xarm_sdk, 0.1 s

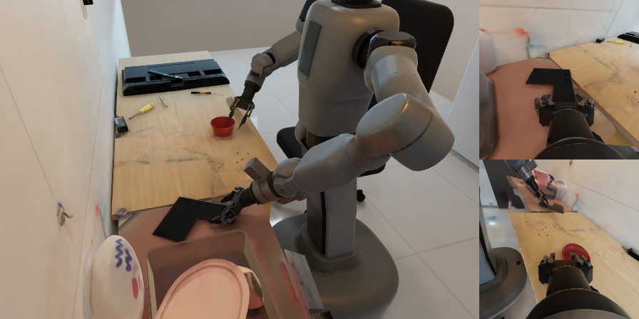R 257 -307 50, 57 54 -62, 80 -53 27, 46. L 430 144 16, 59 -45 -67, -56 -83 6, 89. Camera 562 909 754, -21 -79 -57, -97 26 0
right.set_servo_cartesian([257.3, -307.1, 50.4, 156.2, -47.2, 74.6])
right.set_gripper_position(375)
left.set_servo_cartesian([430.2, 144.2, 16.5, 175.3, -47.8, -30.6])
left.set_gripper_position(733)

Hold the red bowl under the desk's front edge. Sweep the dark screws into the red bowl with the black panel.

right.set_servo_cartesian([258.3, -306.7, 47.3, 155.8, -47.2, 74.8])
right.set_gripper_position(374)
left.set_servo_cartesian([430.2, 143.8, 12.7, 175.4, -47.8, -30.7])
left.set_gripper_position(727)
